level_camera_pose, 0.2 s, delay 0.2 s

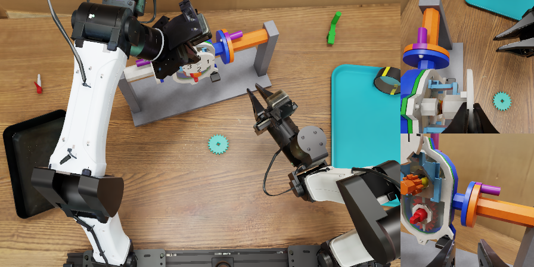R 108 706 349, -54 -7 84, 84 -14 52, 20. L -29 594 370, 66 73 20, 28 1 -96, 5. Camera 908, -2 94 33, 100 2 0
R527676337446493584584486552020 L493649343566573520528501404005

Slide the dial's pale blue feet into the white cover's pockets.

R527676337446493584584486552021 L493650342565573521529501404000
